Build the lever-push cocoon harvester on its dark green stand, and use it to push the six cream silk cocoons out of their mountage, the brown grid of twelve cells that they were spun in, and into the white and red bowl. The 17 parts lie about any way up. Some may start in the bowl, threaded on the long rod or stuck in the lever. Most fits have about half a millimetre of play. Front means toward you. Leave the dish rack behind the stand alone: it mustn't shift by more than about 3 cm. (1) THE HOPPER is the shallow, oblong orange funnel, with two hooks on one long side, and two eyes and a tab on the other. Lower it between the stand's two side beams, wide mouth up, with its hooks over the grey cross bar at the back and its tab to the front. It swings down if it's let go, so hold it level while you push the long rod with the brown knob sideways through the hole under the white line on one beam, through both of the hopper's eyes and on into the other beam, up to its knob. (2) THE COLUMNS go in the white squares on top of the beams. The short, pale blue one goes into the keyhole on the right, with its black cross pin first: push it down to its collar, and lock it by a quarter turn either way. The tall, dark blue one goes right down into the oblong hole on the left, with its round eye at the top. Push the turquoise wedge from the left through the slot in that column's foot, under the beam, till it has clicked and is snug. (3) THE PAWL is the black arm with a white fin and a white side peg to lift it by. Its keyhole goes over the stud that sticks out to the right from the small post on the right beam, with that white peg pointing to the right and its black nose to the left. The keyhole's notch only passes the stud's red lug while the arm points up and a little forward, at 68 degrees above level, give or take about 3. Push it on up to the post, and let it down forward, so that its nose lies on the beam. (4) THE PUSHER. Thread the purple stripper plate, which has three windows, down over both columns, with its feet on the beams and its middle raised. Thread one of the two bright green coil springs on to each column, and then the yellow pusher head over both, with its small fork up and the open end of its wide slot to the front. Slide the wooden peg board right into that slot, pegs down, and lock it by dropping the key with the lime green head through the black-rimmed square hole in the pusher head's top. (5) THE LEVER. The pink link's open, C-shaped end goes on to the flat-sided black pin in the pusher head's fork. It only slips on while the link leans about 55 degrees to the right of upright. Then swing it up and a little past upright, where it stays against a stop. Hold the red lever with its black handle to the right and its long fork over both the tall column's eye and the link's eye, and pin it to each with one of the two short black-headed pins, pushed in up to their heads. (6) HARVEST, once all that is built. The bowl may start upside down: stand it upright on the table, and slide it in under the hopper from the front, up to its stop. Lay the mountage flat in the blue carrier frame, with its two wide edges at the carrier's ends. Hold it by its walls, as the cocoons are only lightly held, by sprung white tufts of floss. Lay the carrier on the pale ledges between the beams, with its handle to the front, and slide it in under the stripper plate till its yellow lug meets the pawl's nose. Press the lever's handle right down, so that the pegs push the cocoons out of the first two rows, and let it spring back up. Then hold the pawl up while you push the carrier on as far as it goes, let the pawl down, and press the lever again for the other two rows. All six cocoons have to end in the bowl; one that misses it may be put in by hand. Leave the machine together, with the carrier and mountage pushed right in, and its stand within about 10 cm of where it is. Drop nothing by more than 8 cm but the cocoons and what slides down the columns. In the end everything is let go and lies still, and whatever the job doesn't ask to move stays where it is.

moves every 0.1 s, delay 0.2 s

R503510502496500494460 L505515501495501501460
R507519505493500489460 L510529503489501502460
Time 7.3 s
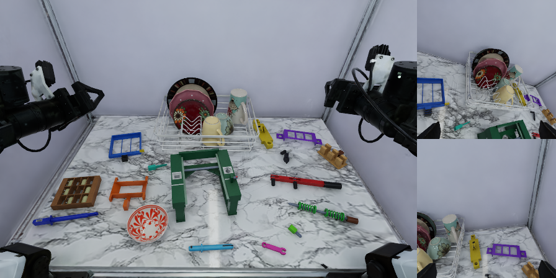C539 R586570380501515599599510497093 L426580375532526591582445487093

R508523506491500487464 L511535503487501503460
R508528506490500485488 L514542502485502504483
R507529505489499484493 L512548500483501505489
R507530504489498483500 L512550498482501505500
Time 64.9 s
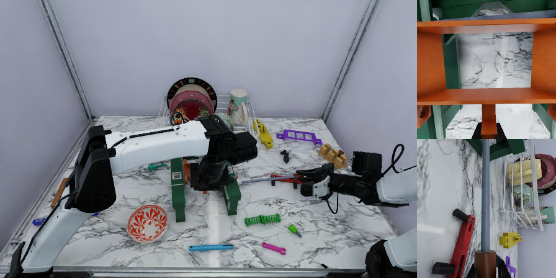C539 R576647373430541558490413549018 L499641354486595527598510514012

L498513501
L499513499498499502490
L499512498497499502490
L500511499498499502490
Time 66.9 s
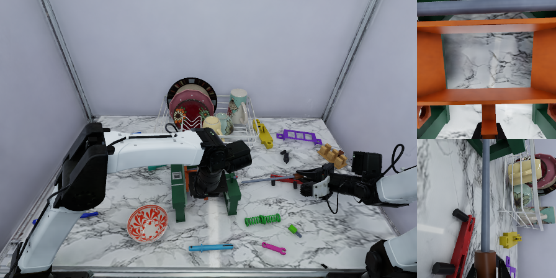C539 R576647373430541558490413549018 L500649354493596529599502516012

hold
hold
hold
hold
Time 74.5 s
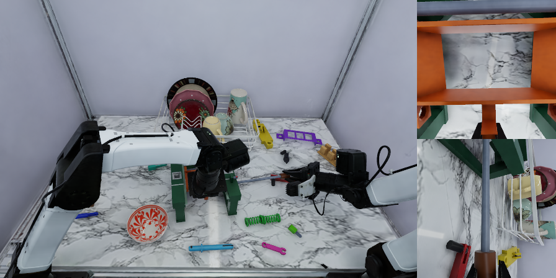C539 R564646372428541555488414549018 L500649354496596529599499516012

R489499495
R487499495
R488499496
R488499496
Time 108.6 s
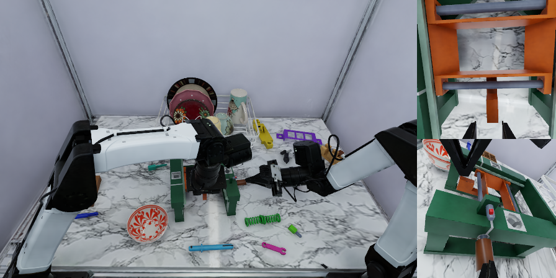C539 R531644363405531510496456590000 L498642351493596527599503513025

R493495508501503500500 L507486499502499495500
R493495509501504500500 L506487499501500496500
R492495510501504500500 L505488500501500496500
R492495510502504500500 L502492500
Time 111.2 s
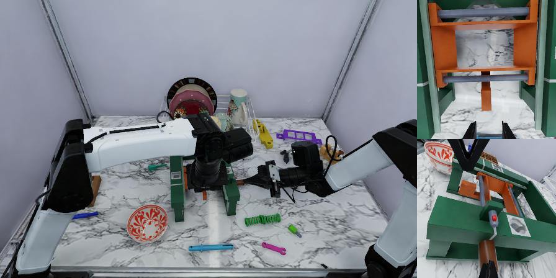C539 R530644362405530509495458591000 L500638351497596528599499514025

R493495509503503500500
R493495509503503500500
R505495512503504500534 L500495495499506502514
R518495514503504499534 L500490491498512504514
R527494517497508499527 L500490486497520505509
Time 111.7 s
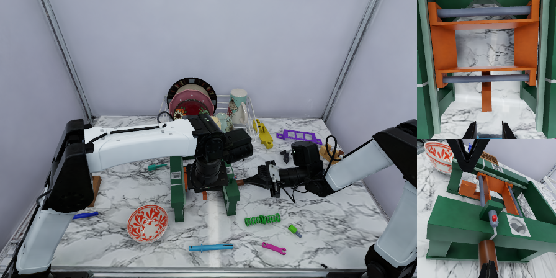C539 R530644362405530509495458591003 L500638351497596528599499514027

R534493518489511498500 L502489482497525506500
R529489516484513499500 L503489480497528505500
R521488513480513499500 L502489479497530505500
R516489513477514500500 L501489480496530505500
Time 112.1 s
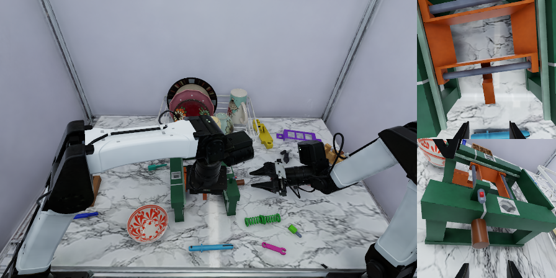C539 R537645366406532513501463593033 L499638347495597526600505499038

R515490516476516500500 L498489480496530505500
R517489519476518500500 L498489479496530505500
R518488520476519499500 L497490478496531504500
R519488522477520499500 L497489478496531503500
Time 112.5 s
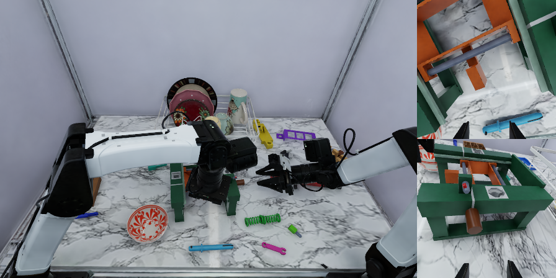C539 R541644367408536515510484598033 L500639342496597523596511473038

R519489523477520499500 L497488479497531502500
R520491523477521498500 L499486480497531501500
R521491523476521498500 L500487480497531500500
R521490523477521498500 L502489480497531500500
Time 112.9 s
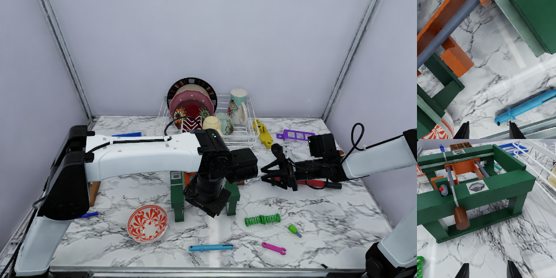C539 R546643370411541519525510596033 L498642336492598518582516445038

R522489524477521499500 L501491480496531499500
R522490523477522499500 L502492481496531499500
R522491523477522499500 L502493481496531498500
R522491523477522499500 L502494481496531498500
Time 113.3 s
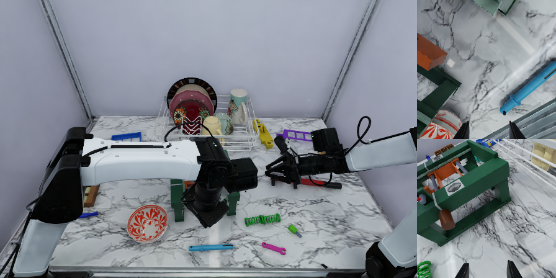C539 R550642374414546522539531587033 L496645330491598515563517424038

R523491523478522499500 L502495480496531497500
R524492524478522499500 L502497480496531497500
R525495523477522499500 L502498480496531497500
R525496523476522499500 L502499481496531496500
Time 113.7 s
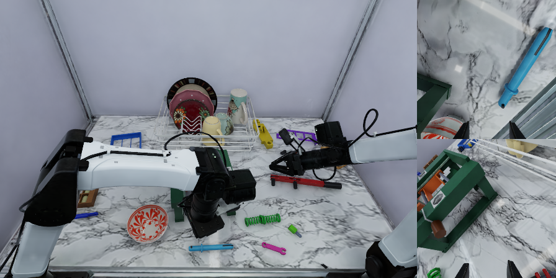C539 R554641378417550525550547573033 L495648326490599512542515411038

R525499523476522499500 L502500481495531496500
R525500522475522499500 L504494486496523495500
R526501522476523499500 L507489491498515494500
R527500523476523499500 L509484496499508493500
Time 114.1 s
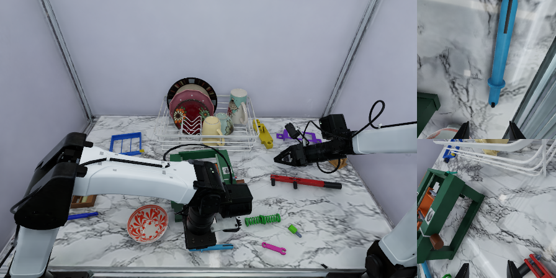C539 R559639384421555527560563549034 L492653320489599509514510402038

R528500523476523499500 L507484497500505493500
R528500524476523499500 L506484497499504494500
R529501523476523499500 L505484497499503494500
R529501522477523499500 L505485497500502495500
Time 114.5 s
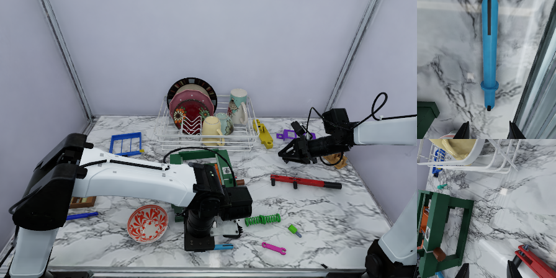C539 R564639389424559528565571527034 L493653320491599509509510401038

R530502521477523499500 L504490498500501496500
R530502522477523499500 L503497498
R531502522477523500500 L502501499
R532503522477524500500 L501503500
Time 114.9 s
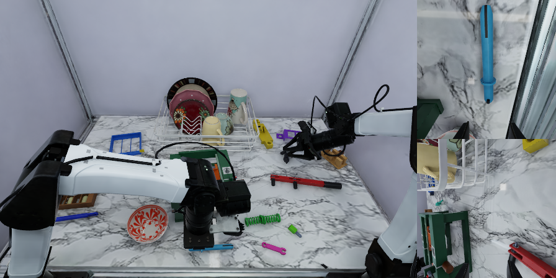C539 R570639395428563528566575500034 L494649319496600509507509401038

R533504520476524499500 L500502501
R533504520476524499500 L500502501
R533504520477524499500 L500502501
R532505518478523499500 L500502500
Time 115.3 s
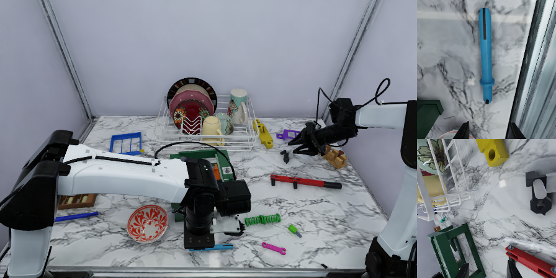C539 R577640402432568528561573469034 L494649319497600509507509401038

R531506515480521499500 L500502500
R528505513482518498500 L500502501
R522504507487513497500 L500502500
R520503506489512497500 L500502500
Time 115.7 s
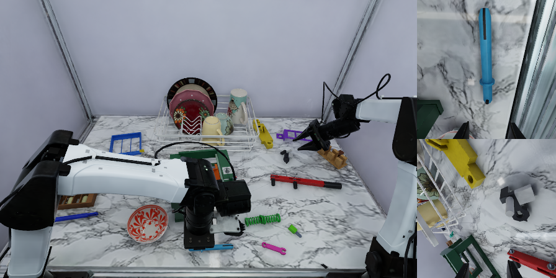C539 R584642408435571526552567447034 L494649319497600509507509401038

R518502504491511497500 L500502500
R520502507491511497500 L500502501
R521502508492510497500
R521502509492510496500
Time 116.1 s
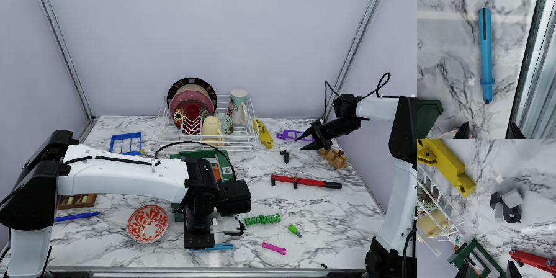C539 R586643409436573525547562438034 L494649319497600509507509401038

R520503508492510496500
R518502506493509496500
R516501504495507496500
R514500502496506496500
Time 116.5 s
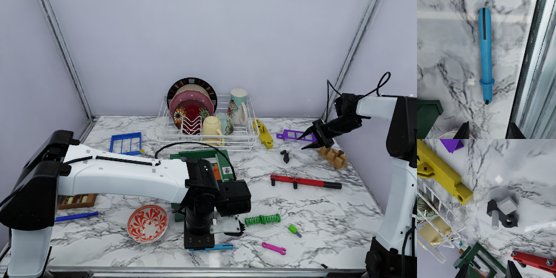C539 R588644411437574524543559432034 L494649319496600509507509401038

R513499502497505496500
R513499503498505496500
R513498503499504496500
R511499503499504496500
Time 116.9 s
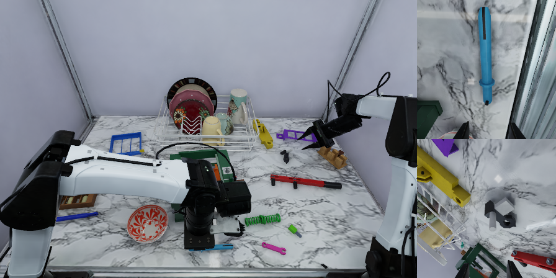C539 R589644411438574523542557430034 L494649319496600509507509401038

R508499502499502497500
R503500500
hold
hold
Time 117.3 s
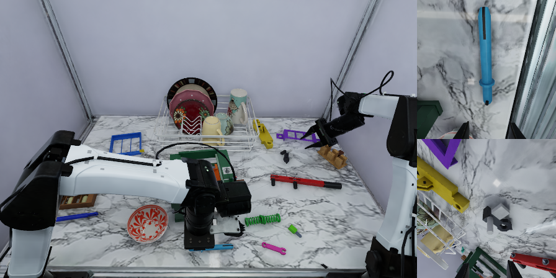C539 R592644412441577525541555428034 L494649319496600509507509401038

hold
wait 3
L498492503497499493500
L495485506494497486500
L491484507492496479500
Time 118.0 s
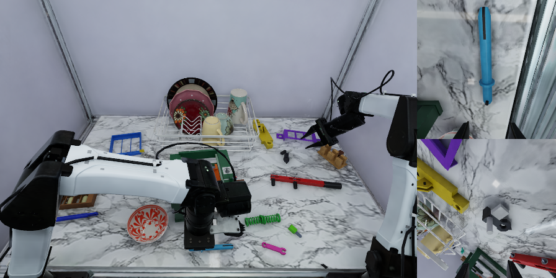C539 R592643412442577525542555427034 L494649319496600509507509401038

L489479508491496473500
L493484506492498469500
L498493503493501468500
L504499500495502476500
